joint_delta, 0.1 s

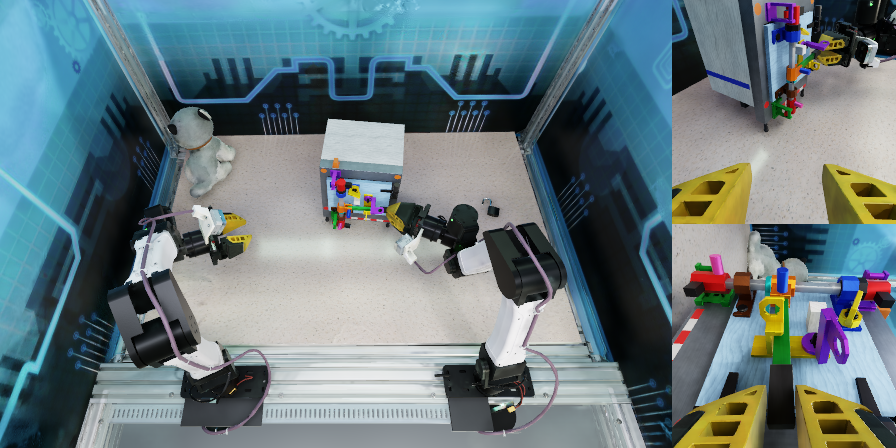R joints 11 111 37 71 -51 -95, 385 -95 142, 46 89 -3, -3 5 100, 13. L joints 24 87 53 -46 78 79, 306 259 190, 42 -88 -21, -90 -43 0, 39. Camera -151 34 984, 51 1 -86, 0 -100 -1

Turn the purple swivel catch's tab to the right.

R504517478560528540487 L500500500500500500501
